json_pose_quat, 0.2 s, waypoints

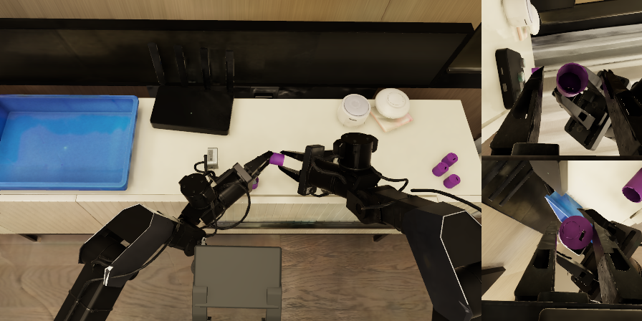R 514 -100 118, 52 70 -49, -75 10 -65, 27. L 518 -60 116, 67 -74 11, -13 3 99, 46. Camera 150 1 854, 44 0 -90, 3 -100 2
{"right": {"position": [0.514, -0.100, 0.118], "rotation": [0.506, -0.670, 0.542, 0.024], "gripper": 0.027}, "left": {"position": [0.518, -0.060, 0.116], "rotation": [0.684, 0.631, 0.214, 0.296], "gripper": 0.046}}

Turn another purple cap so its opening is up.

{"right": {"gripper": 0.020}, "left": {"position": [0.518, -0.067, 0.115], "rotation": [0.683, 0.632, 0.213, 0.297]}}
